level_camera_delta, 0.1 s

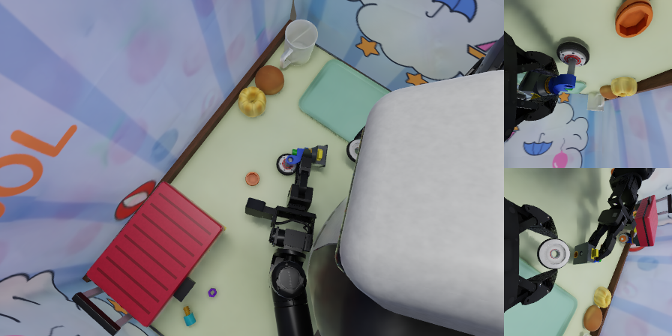R 296 778 211, -77 63 -9, -12 0 99, 67. L 150 795 202, 21 33 92, 5 -94 33, 38. Camera 871, 0 98 21, 100 0 0

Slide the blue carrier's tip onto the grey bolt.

R500500500500500500485 L500500503500500500486
